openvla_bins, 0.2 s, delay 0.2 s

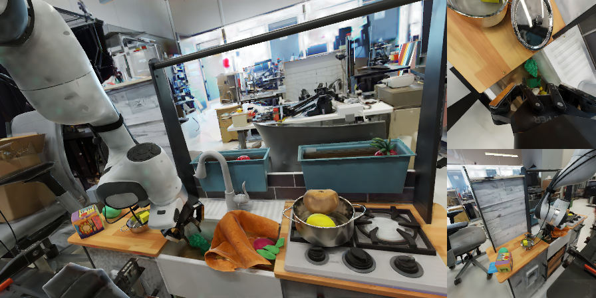R -99 265 683, 22 76 61, 74 -54 40, 46. Camera 537, -20 -93 -31

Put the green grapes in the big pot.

129 131 130 139 123 130 132
